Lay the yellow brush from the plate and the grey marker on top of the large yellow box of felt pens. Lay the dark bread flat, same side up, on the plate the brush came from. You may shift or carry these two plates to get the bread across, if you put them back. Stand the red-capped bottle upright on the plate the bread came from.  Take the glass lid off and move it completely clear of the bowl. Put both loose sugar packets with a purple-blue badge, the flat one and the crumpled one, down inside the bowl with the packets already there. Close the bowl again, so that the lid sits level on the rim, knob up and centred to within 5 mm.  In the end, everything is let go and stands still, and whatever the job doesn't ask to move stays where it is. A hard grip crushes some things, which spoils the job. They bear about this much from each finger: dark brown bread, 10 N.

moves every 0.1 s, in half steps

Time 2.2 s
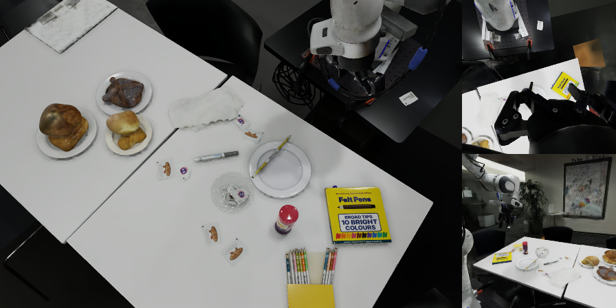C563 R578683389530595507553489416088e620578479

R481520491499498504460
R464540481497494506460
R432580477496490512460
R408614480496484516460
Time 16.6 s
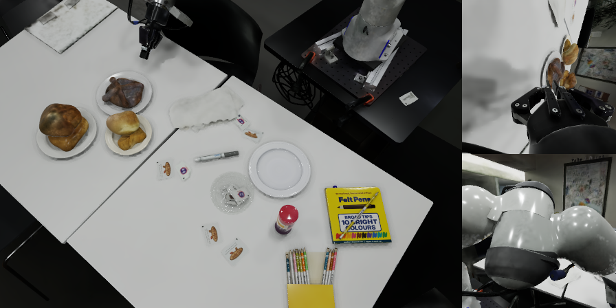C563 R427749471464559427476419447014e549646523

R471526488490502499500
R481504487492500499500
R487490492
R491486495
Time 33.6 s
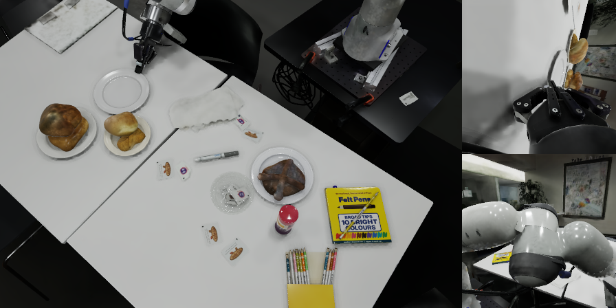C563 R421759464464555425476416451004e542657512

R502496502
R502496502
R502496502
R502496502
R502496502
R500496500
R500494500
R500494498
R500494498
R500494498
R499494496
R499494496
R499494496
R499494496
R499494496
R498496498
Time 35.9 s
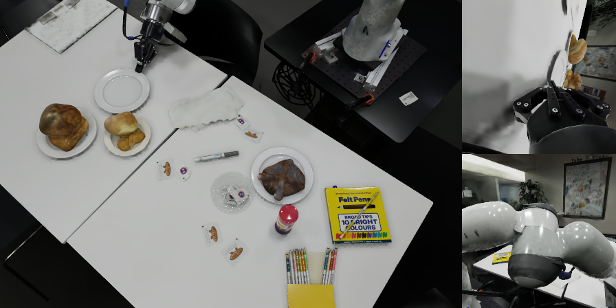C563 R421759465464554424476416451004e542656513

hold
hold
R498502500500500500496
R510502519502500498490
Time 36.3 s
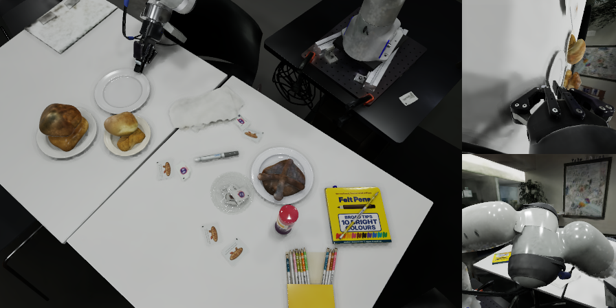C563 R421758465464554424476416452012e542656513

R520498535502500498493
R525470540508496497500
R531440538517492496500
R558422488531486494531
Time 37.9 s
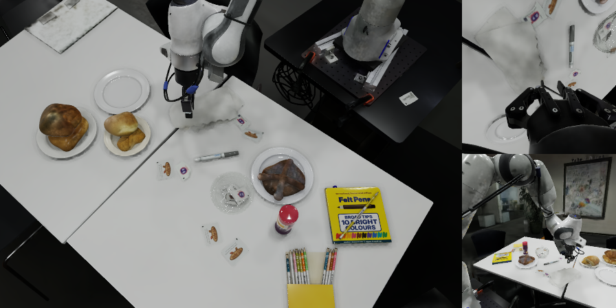C563 R473742408496596474496473404040e556606463

R600498358547484498500
R591516365543484496500e548514369
R576532371541486497500
R546550409528490500500
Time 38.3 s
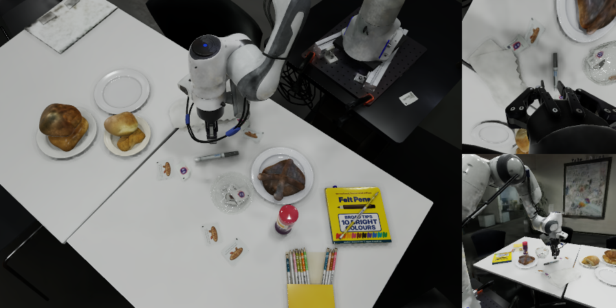C563 R490745389501600494505494400040e564606446

R523568447518496502500
R497560477510500503500
R481542493
R473520488
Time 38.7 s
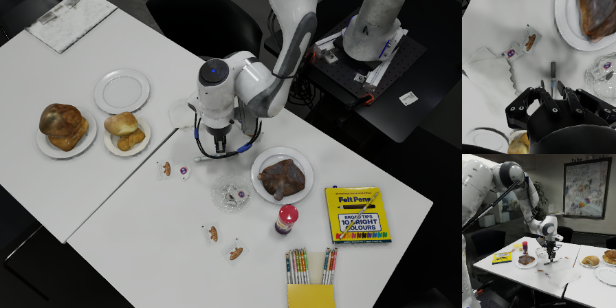C563 R495752387503600501506501400040e564610440

R475506476
R480500471
R485502474
R493506479
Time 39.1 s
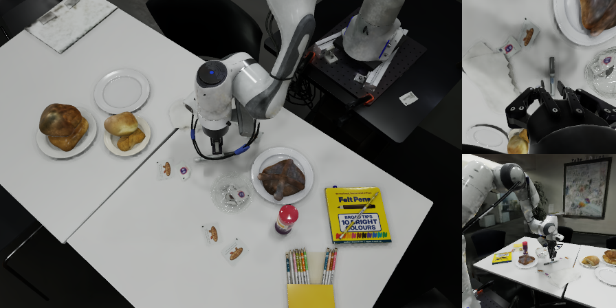C563 R492752385501600501506501400040e564611439

R498508488
R499506496
hold
hold
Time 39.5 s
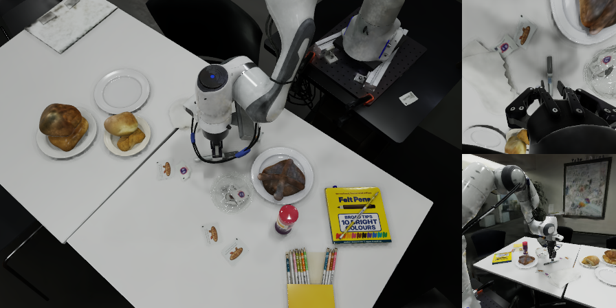C563 R492753383500600501506501400040e563613438

R499496504
R499496504
R499496504
R499496504
R501496504
R502496502
R502496502
R502496502
R502496500
R501514496500492498500
R497532492500486498500
R499540492498488498500
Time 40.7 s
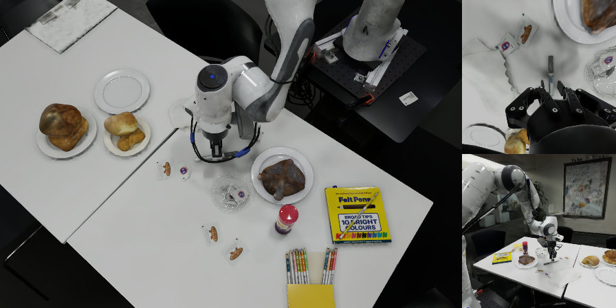C563 R491754384500600501508501400040e563613438

R501548494498490498500
R501546496498494498500
R501540496
R499528494
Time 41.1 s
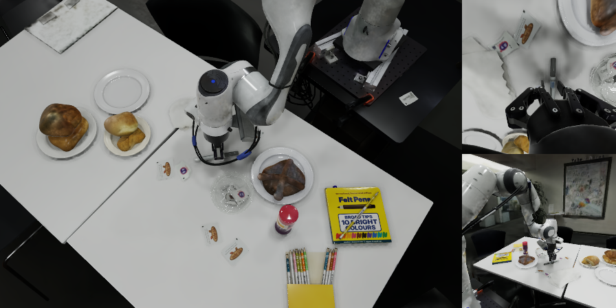C563 R492758385500600501509501400040e562615437

R497520492
R495514491
R495512491
R497512492498496500460
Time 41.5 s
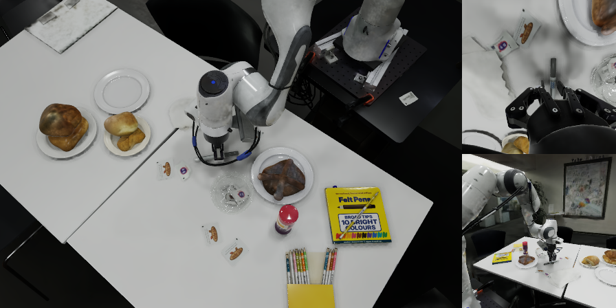C563 R492759384500600501509501400038e561616437

R497512492498496500460
R497512494498496500463
R497510496498498500472
R498508498500498500482
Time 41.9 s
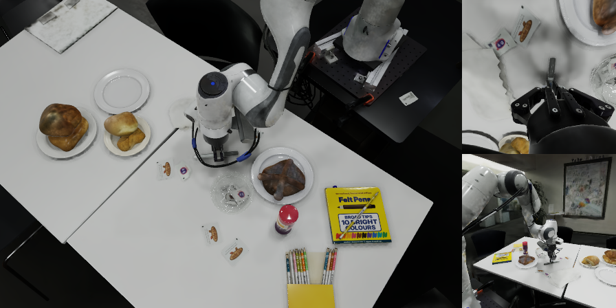C563 R492760384500600500511500401014e561617437

R500506500500500500486
R504486503500500500486
R509466507500500500486
R509432507
R509398507
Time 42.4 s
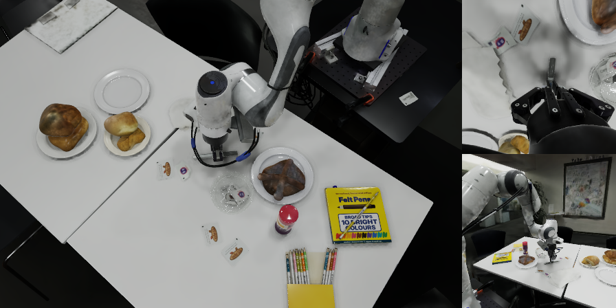C563 R491758383499600499511499401014e561616438

R509388505
R513392508
R520420515503500494490
R526450518505500495490
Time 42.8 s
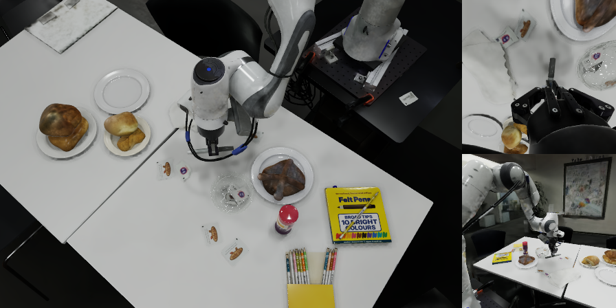C563 R488746381498600498512499401014e564610440

R530472520505500495490
R530482520505500495490
R530482520505500495490
R526480518505500495490
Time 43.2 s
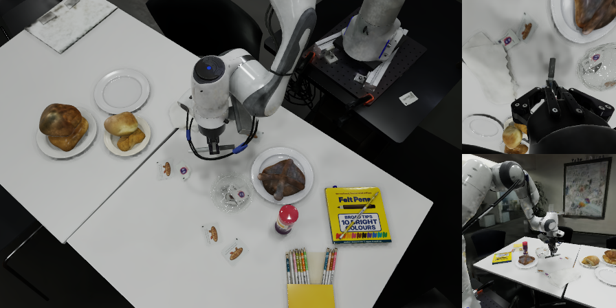C563 R489746382499600499512499401014e564610440

R522478515
R517480510
R511486506
R506496503
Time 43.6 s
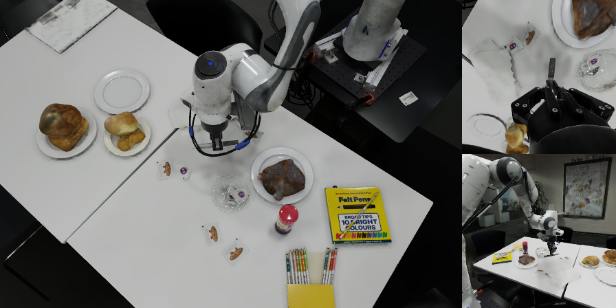C563 R492743384501600500512500401014e566607441

hold
R498506498
R496506497
R495506495
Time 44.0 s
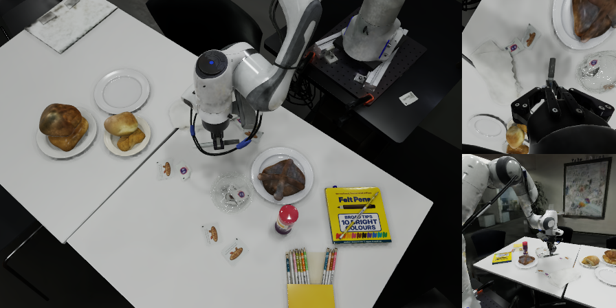C563 R493743384501600501512501401014e567606442

R495504495
R495504495
R495504495
R495504495
R495504495
R494504497
R492504497
R492504497
R494502497
R496502497
R512480498498496502490
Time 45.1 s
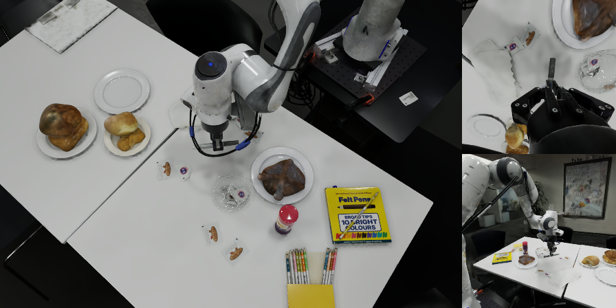C563 R492743384501600501512501401014e567607441

R531458496498492500490
R569436479498484500490
R605416468500476500490
R646422453500470500490
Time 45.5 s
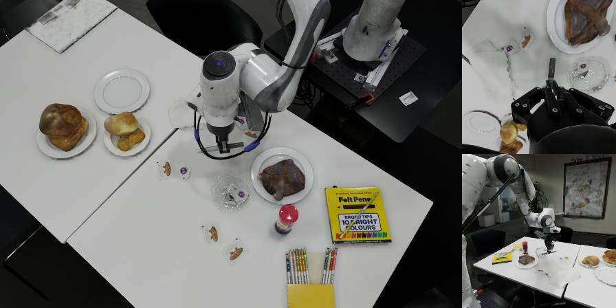C563 R498738378500600499518499402014e570604441

R668434448502466498490
R680460449502466498490
R680480453504466499490
R675498459504468501490
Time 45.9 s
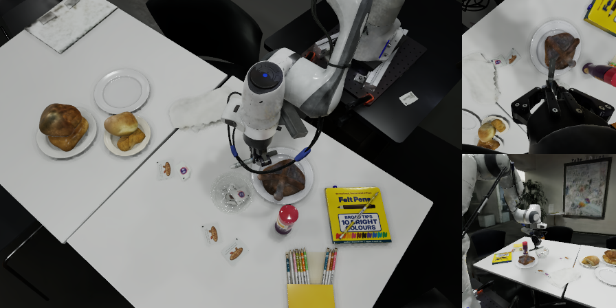C563 R522733365501600500536499407014e580597440

R669506458502470502490
R666512453500470502490
R664514453498470502490
R662514451497470504490
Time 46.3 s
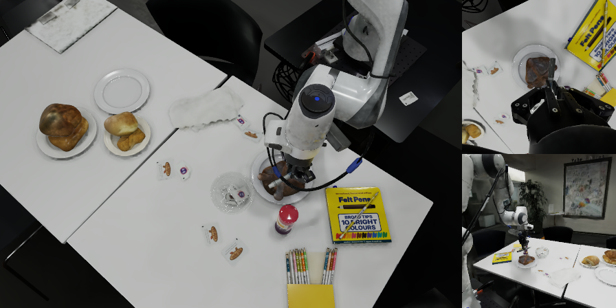C563 R547736355502600501551500414014e587596436

R660514449497470504490
R659520444497470504490
R655528440498470502490
R647544439498472502490
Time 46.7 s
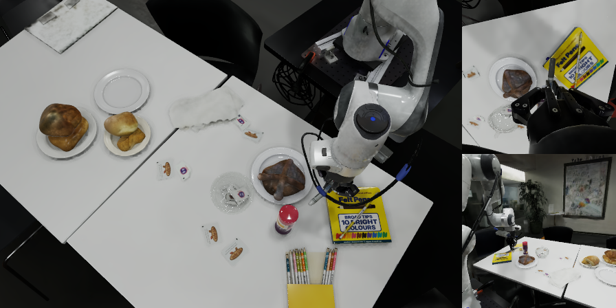C563 R569738347501600501563500422014e592597432

R637558440498474502490
R595568452498482502490
R559574467498488500490
R522568485496494499490
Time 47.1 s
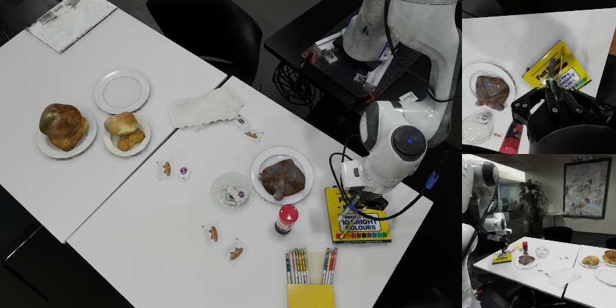C563 R589748340501600502572501431014e596603424

R501558496
R492542503
R495528505
R500512502
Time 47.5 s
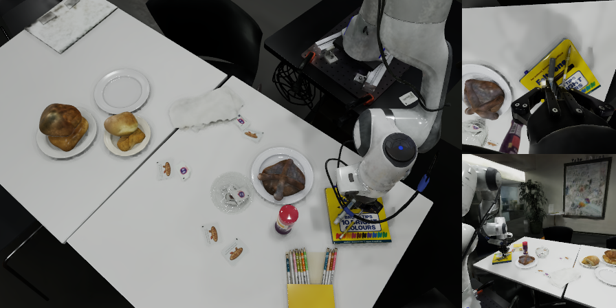C563 R588755341501600502573500431014e594607420

hold
hold
hold
hold
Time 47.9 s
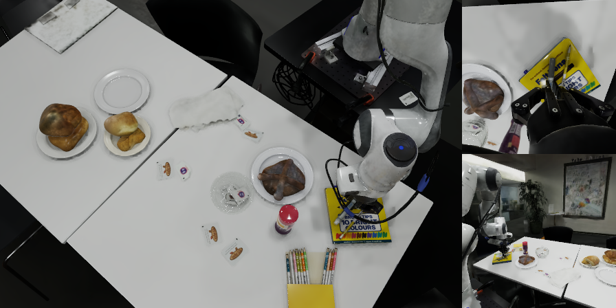C563 R588755340501600501573500431014e594607420

hold
R502500502
R501500504
R501500504
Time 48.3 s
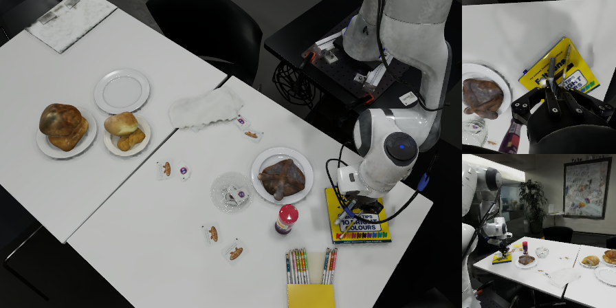C563 R588755340500600500573500431014e594607420

R501500504
R501500504
R501500504
R501500506502500500514
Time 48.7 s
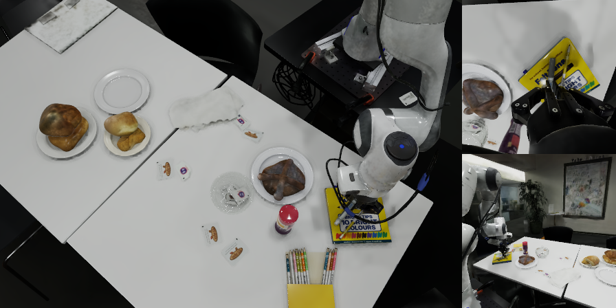C563 R588755340500600500572499431014e594607420

R501500506502500500514
R501500506502500500514
R500498500500500500507
R498470500
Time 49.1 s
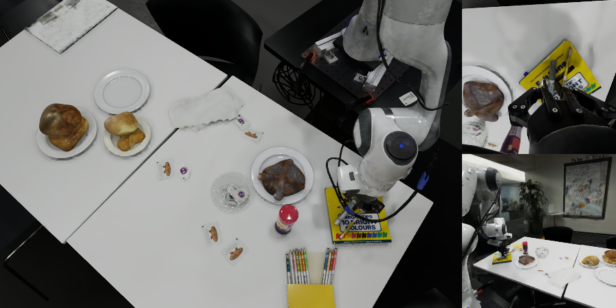C563 R589756341501600500572500431028e594606421

R497444504
R456430500500512500500
R413422499502522500500
R366444494504534499500
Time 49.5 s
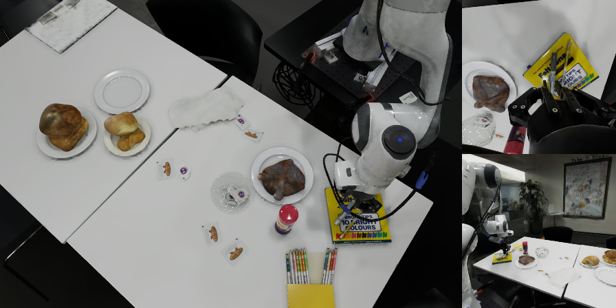C563 R582749340499600498568499427028e593604423

R334470486504540499500
R351512484504536497500
R381548484505530495500
R435572487505520493500
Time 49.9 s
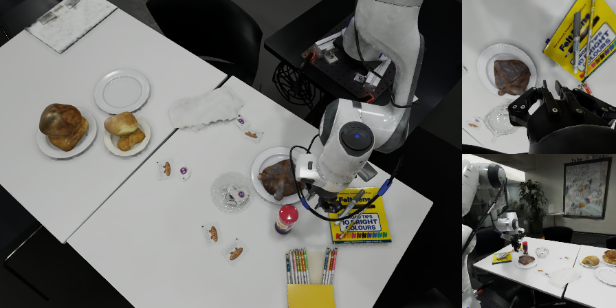C563 R559749340497600498555500416028e587606424

R473582490505512493500
R497572492503506492500
R503556492501504494500
R498536498
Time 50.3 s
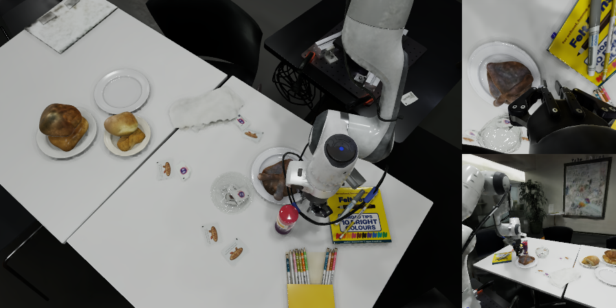C563 R557759341499600501552501415028e584612420

R492520503
R487508506
R486502512
R485500518
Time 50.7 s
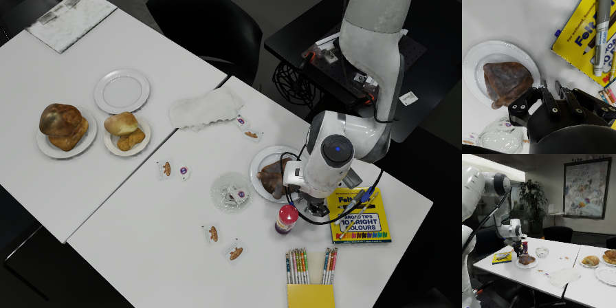C563 R556761343499600501551501414028e583613420

R487500522
R486498526
R486496526
R491496523
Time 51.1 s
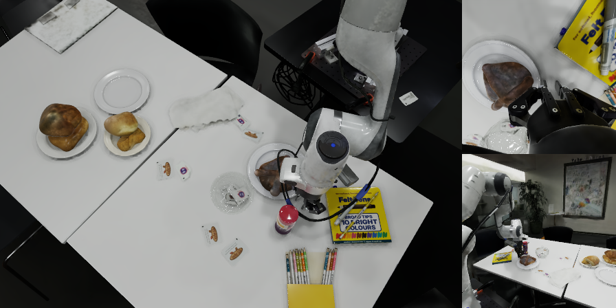C563 R554761345499600500550501413028e582613421

R493496519
R496496516
R498496514
R501496510
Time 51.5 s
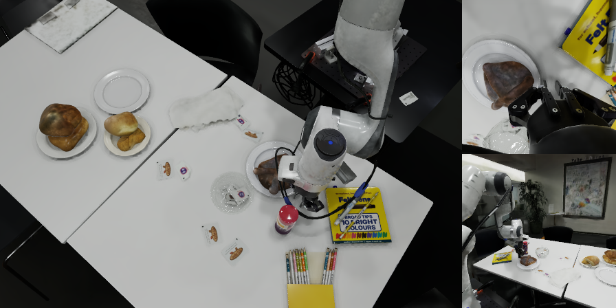C563 R553761346499600500551501414028e582613421

R503496506
R506496503
R506496499
R506496497
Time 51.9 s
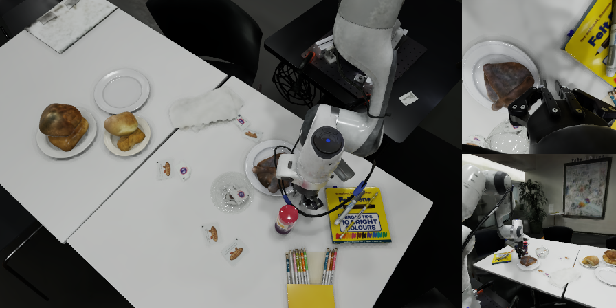C563 R553761347500600500552500414028e581612422

R505496495
R503496494
R501496496
R498496498
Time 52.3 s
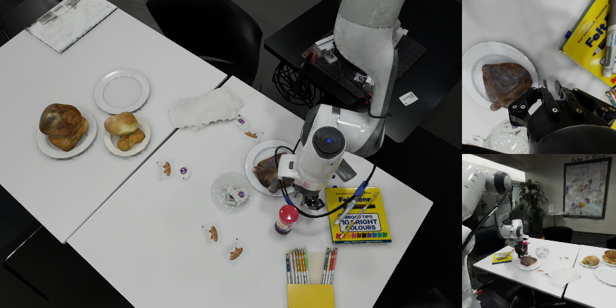C563 R553761347500600500552500414028e581612422

hold
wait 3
R504486501
R510470499
R510436497500492500500
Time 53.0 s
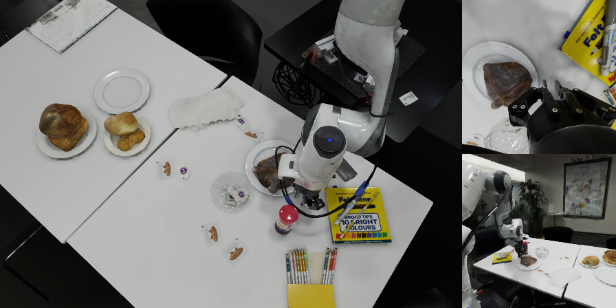C563 R554759346500600500552500414028e582611423

R510406497500486500500
R506368497502476500540
R500340498502470500540
R480336481502464500540
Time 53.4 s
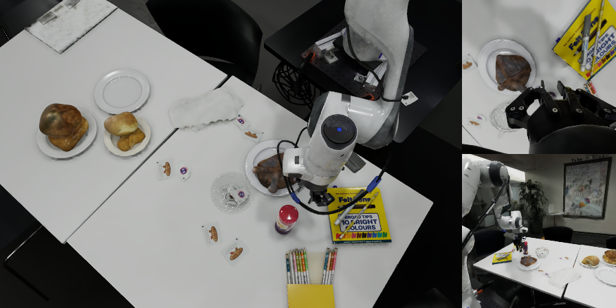C563 R554741344500600500561500421044e585603429

R463342463500460500536
R433396425500460500527
R410450391500462500519
R419508396500472498511
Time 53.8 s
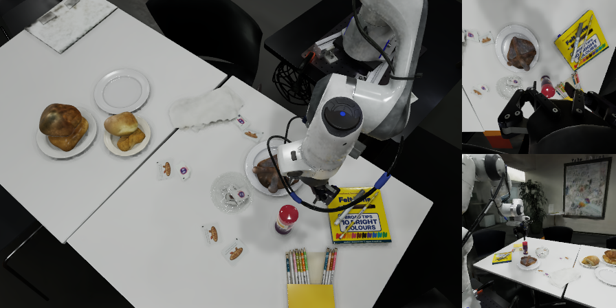C563 R546721336499600500575500434074e586599433

R435552413500480498500
R458564440500488498500
R471552460502492500500
R479532473
